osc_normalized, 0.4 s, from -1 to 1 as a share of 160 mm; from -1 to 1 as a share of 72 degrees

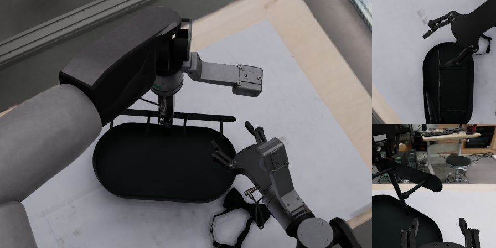R 452 -55 146, 88 37 -30, 38 -93 -4, 70. L 491 65 221, 0 1 -100, -98 20 1, 16. Camera 114 84 1173, 34 -5 -94, -14 -99 0

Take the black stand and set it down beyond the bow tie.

[0.057, 0.318, 0.069, 0.028, -0.068, 0.060, -1.00, 0.133, -0.027, 0.000, 0.001, 0.001, 0.330, 1.00]
